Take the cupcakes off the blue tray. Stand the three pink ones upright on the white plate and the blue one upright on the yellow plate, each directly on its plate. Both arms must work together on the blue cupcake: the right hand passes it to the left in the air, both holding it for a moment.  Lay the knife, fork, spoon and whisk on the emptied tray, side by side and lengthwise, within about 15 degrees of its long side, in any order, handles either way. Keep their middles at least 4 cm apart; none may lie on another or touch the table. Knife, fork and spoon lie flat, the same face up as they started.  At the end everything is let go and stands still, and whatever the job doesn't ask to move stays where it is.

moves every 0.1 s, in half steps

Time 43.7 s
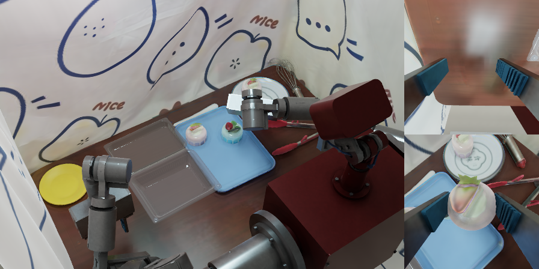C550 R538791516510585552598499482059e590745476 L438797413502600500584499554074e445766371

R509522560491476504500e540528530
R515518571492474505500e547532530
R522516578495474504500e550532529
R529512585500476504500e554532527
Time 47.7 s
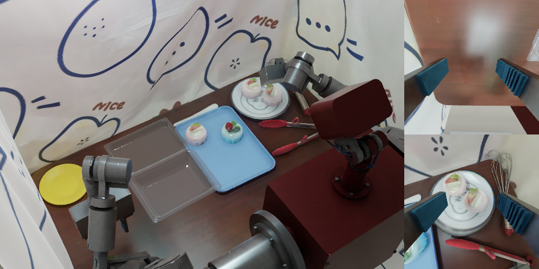C550 R556789552487582556597500522074e614761486 L438797413502600500584499554074e445766371

R497492498
hold
hold
R479502492501492498500e496496500
R427510470499470497500e485490498
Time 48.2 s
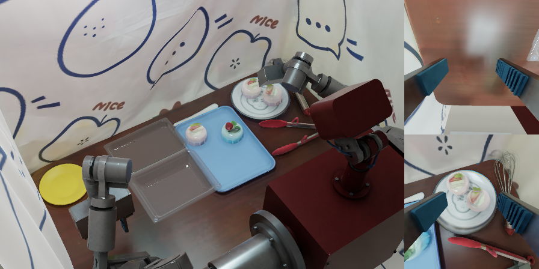C550 R552789550484582555596499528074e613760485 L438797413502600500584499554074e445766371

R365520436498442496500e473484495
R328526401498426499500e463478491
R321530375497420501500e460476489
R336530363499424502500e458474488
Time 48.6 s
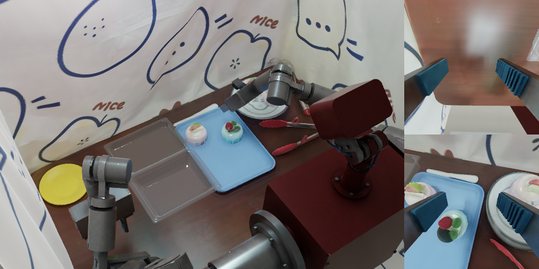C550 R517795528459583538567499574074e605756484 L438797413502600500584499554074e445766371

R363524369501434503500e463474488
R401518395501450503500e470478488
R443510436499472502500e481488493
R479504477499490502500e492496497
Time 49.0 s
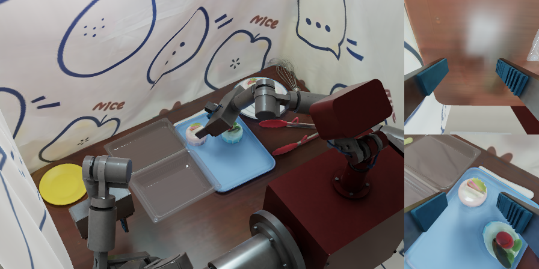C550 R498798509448582523541500591074e600752482 L438797413502600500584499554074e445766371

R495500497
hold
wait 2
R498510503
R493522507
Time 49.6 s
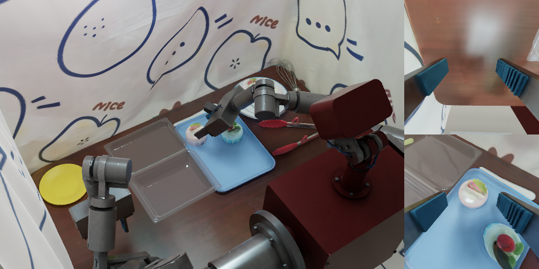C550 R498799511447582524541500591074e599752481 L438797413502600500584499554074e445766371

R490526508
R495514504
R493514503
R490522505e493488503
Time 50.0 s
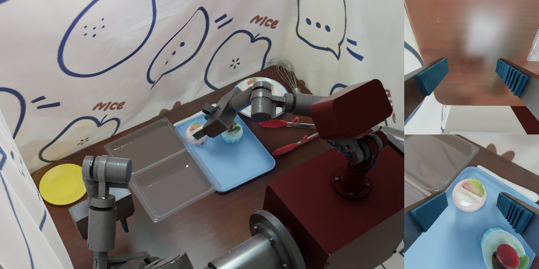C550 R496803512447582524541500591074e598752480 L438797413502600500584499554074e445766371

R487524506e492486502
R487524509
R487524509
R485524505
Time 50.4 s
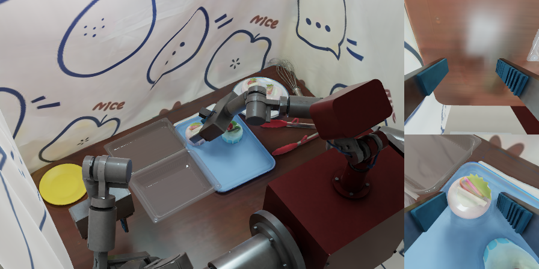C550 R494809514448582524541500591074e596750479 L438797413502600500584499554074e445766371

R485522505
R489514502
R494506501500500500495e497488505
R498500499500500500495e502490508
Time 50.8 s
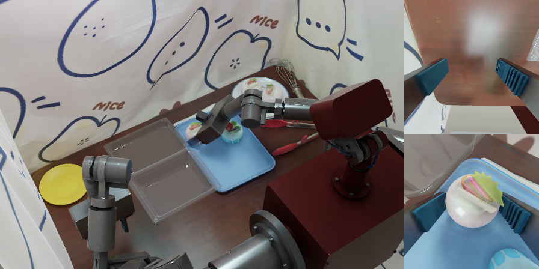C550 R492812513448582523541500591071e593749477 L438797413502600500584499554074e445766371

R500498500500500500493
R502500501500500500493
R500500500500500500493
R500500500500500500493
